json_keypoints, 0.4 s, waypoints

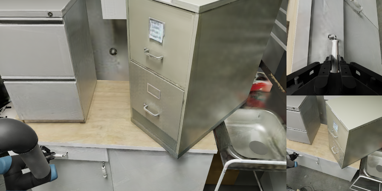R 581 258 -77, 68 -39 -62, -67 1 -74, 12. Camera -208 -288 976, 79 3 -61, 4 -100 0
{"arm": {"points": [499.6, 305.3, -2.5, 592.2, 258.2, -64.8, 570.7, 258.6, -88.7]}}

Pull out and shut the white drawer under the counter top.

{"arm": {"points": [512.1, 304.7, -3.3, 600.7, 257.9, -70.0, 587.3, 258.2, -85.0]}}
